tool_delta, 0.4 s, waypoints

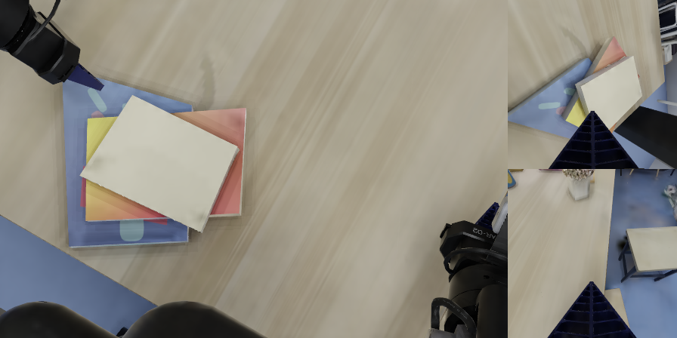R 319 1048 136, 28 60 74, 94 -2 -34, 0. L -205 1012 297, 59 78 -22, 54 -57 -62, 0. Camera 1161, 0 98 18, 100 0 0

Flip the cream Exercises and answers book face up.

R500500500 L490498506496494498500
